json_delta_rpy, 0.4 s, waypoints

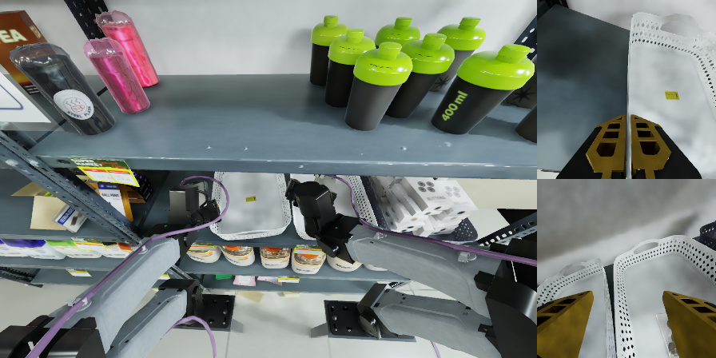R 319 -88 151, 93 -4 -36, -14 -95 -27, 83. L 278 228 78, 73 -2 -68, 19 -96 23, 2. Camera -56 12 625, 65 5 -76, 5 -100 -2

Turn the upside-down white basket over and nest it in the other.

{"right": {"position": {"x": 3.5, "y": -39.6, "z": -68.4}, "rotation": {"roll": -8.1, "pitch": 25.1, "yaw": 3.9}, "grip": 0.91}, "left": {"position": {"x": 1.2, "y": 12.0, "z": 13.1}, "rotation": {"roll": 0.9, "pitch": 0.7, "yaw": 4.2}, "grip": 0.00}}
